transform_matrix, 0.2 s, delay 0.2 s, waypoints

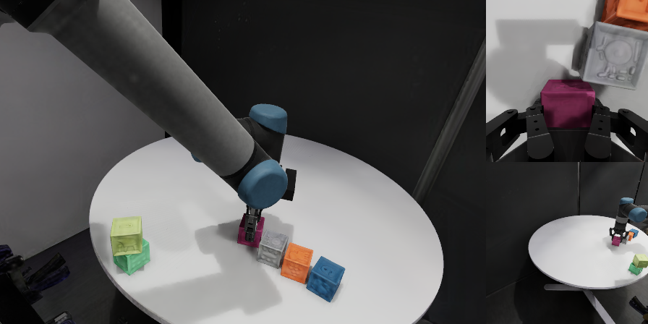R 617 -179 36, 1 0 -100, -92 -40 -1, 45. Camera 115 -449 515, 75 47 -47, 58 -81 10
matrix: 0.399 -0.917 0.007 0.617 -0.917 -0.399 0.003 -0.179 0.000 -0.008 -1.000 0.036; gripper: 0.045

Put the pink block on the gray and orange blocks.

matrix: 0.403 -0.915 0.006 0.615 -0.915 -0.403 0.001 -0.179 0.002 -0.006 -1.000 0.096; gripper: 0.005
